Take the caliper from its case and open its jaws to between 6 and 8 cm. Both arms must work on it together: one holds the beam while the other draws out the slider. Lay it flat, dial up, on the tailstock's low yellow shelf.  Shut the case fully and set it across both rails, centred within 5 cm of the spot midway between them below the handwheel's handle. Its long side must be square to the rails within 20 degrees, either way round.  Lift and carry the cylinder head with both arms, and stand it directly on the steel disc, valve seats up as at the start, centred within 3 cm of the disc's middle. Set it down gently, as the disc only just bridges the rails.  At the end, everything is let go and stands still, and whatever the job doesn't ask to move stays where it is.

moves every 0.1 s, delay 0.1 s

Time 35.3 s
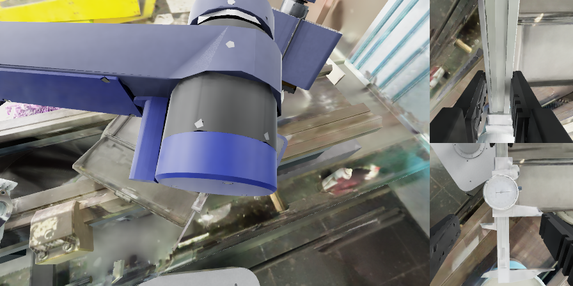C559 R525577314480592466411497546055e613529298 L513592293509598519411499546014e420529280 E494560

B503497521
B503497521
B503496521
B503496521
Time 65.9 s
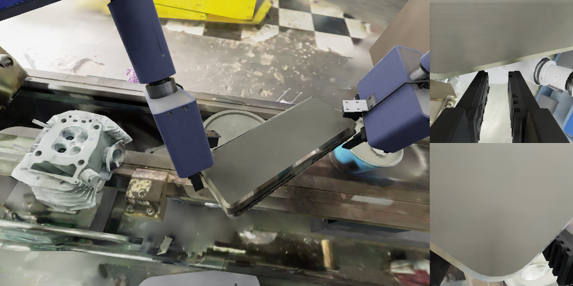C559 R576588307492600502522500597047e663521275 L501585279528583451533444424013e403547282 E494560

R497499500 L503499500
R497499500 L503499500
R497499500 L503499500
R497499500 L503499501
R497499500 L503499501
R497499500 L503499500
R497499500 L503500500
R497499500 L503500500 B504504506
R497499500 L503499500 B507508511
R497499499 L503499500 B510511514
R497499500 L502499500 B512514517
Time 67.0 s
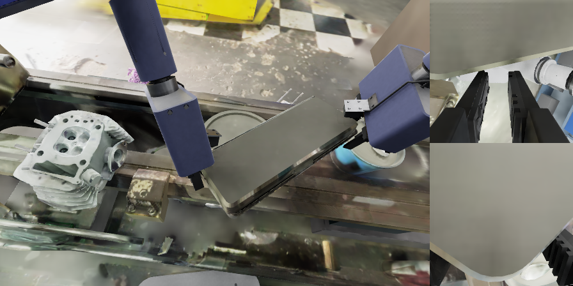C559 R576588307492600502523500597047e663521275 L501585279528583451533444424013e404546282 E494560

R497499500 L502499500 B512515518
R497499500 L503499501 B512515518
R497499500 L503499501 B512515518
R497499500 L503499500 B512515518
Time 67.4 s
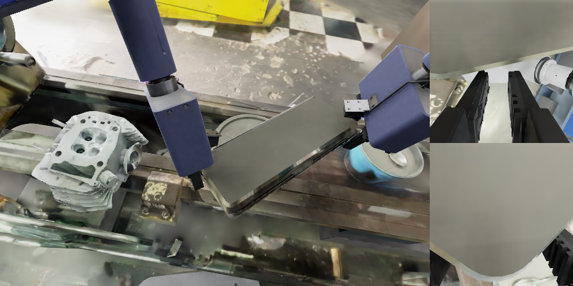C559 R576588307492600502523500597047e663521275 L501585279528583451533444424013e404546282 E494560

R497499500 L503500500 B512515518
R497499500 L503500500 B512515518
R496499500 L502499500 B512515519
R497499500 L502499500 B512515519
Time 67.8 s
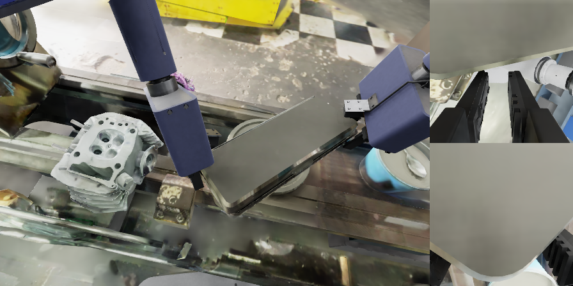C559 R576588307492600502523500597047e663521275 L501585279528583451533444424013e404546282 E494560

R497499500 L503499500 B512515518
R497499500 L503499501 B512515518
R497499500 L503500501 B512515518
R497499500 L503500500 B512514518
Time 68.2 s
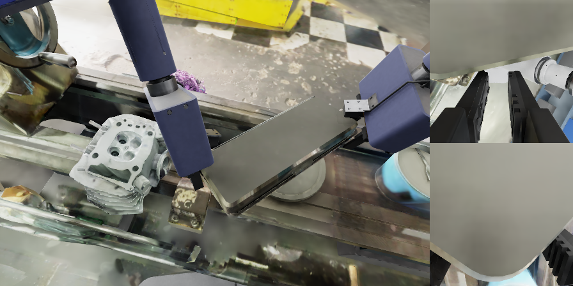C559 R576588307492600502523500597047e663521275 L501585279528583451533444424013e404546282 E494560

R497499500 L503499500 B512514519
R496499500 L503499500 B512514518
R497499500 L503499500 B512515518
R497499500 L503499500 B512515519
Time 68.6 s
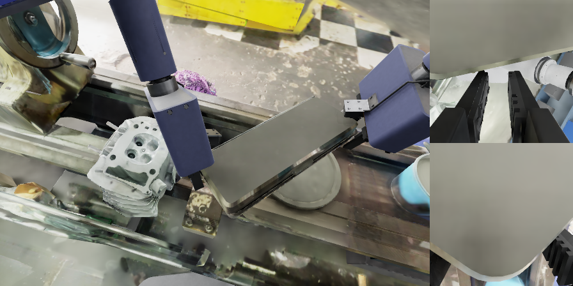C559 R576588307492600502523500597047e663521275 L501585279528583451533444424013e404546282 E494560

R496499500 L502499500 B512515519
R497499500 L502499500 B512515518
R497499500 L503500500 B512515518
R497499500 L503500501 B512515518
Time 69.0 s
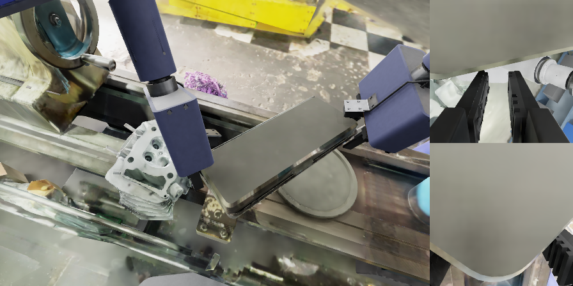C559 R576588307492600502523500597047e663521275 L501585279528583451533444424013e404546282 E494560

R497499500 L503499501 B512515518
R497499500 L503499500 B512514518
R497499500 L503499500 B512514518
R497499499 L503499500 B512514519
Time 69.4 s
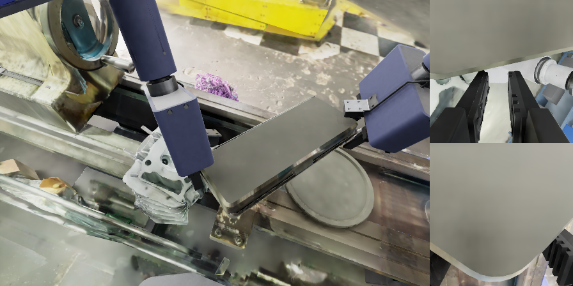C559 R576588307492600502523500597047e663521275 L501585279528583451533444424013e404546282 E494560

R497499500 L502500500 B512515519
R496499500 L502500500 B512515518
R496499500 L503499500 B512515518
R497499500 L503499501 B512515518
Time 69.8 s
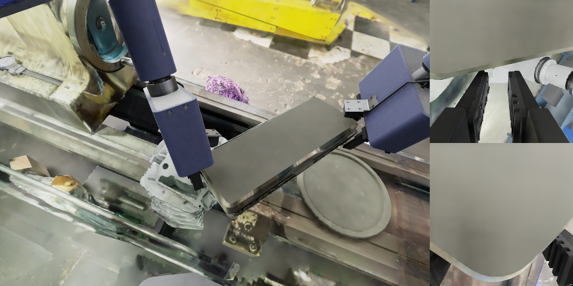C559 R576588307492600502523500597047e663521275 L501585279528583451533444424013e404546282 E494560

R497499500 L503499501 B512514518
R497499500 L503499500 B512514518
R497499500 L503500500 B512514519
R497499500 L503500500 B512514519
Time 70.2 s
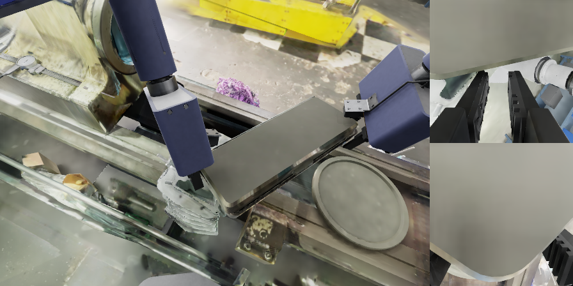C559 R576588307492600502523500597047e663521275 L501585279528583451533444424013e404546282 E494560

R497499500 L503499500 B512515519
R497499500 L503499500 B512515518
R497499500 L502499500 B512515518
R497499499 L503499500 B512514518
